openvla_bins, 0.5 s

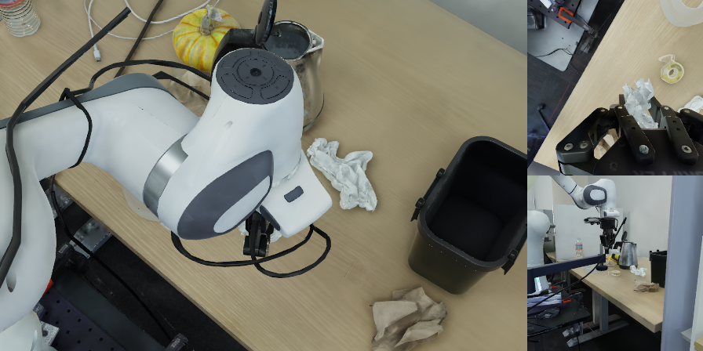R -2 75 875, 0 47 88, 13 -87 47, 38. Camera 965, 0 -48 -88

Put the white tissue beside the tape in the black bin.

220 98 99 128 132 134 0
